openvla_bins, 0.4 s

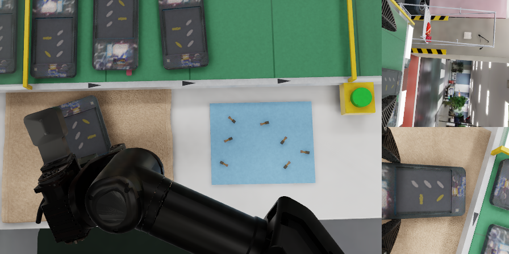R -190 55 820, -8 -21 97, 95 -32 1, 86. L -548 -64 701, -11 -98 15, 99 -12 -9, 95. Camera 840, -3 -12 -99

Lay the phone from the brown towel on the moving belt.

150 108 96 128 128 133 187 128 128 128 128 128 128 255
